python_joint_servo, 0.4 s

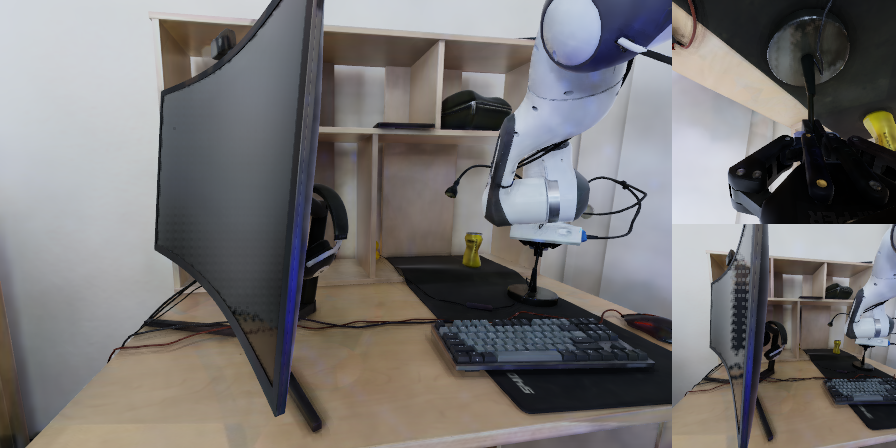R joints 22 48 -41 -105 34 174 10, 719 -268 141, 43 -43 -79, 71 70 1, 8. Camera 9 417 348, 97 -16 -16, -16 -99 0
arm.servo_j([0.380, 0.833, -0.709, -1.838, 0.596, 3.042, 0.178])
arm.gripper.move(0.008)

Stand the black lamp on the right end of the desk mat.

arm.servo_j([0.380, 0.847, -0.714, -1.819, 0.594, 3.033, 0.171])
arm.gripper.move(0.000)
